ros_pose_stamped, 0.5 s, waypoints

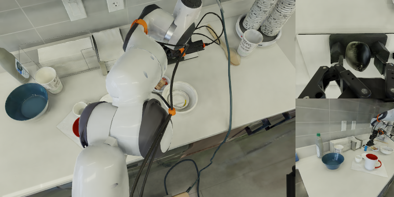R 690 -436 68, 21 0 -98, 0 100 0, 62. Camera 134 -143 846, 40 -13 -91, -30 -95 0
pose: {position: {x: 0.6896, y: -0.4357, z: 0.0680}, orientation: {x: -0.001, y: 0.994, z: 0.000, w: 0.105}}
gripper: {position: 0.0619}

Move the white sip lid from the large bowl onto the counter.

pose: {position: {x: 0.6710, y: -0.4304, z: 0.1109}, orientation: {x: 0.051, y: 0.995, z: 0.002, w: 0.082}}
gripper: {position: 0.0621}
